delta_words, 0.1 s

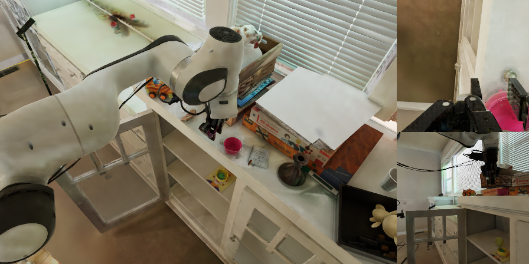R 54 621 504, 0 100 3, 64 -2 77, 30. Camera 1081, 0 77 63, 100 0 0

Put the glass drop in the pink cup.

R right 25 up 6 away 19 tipnear 2 cw 6 tipright 1 close 1
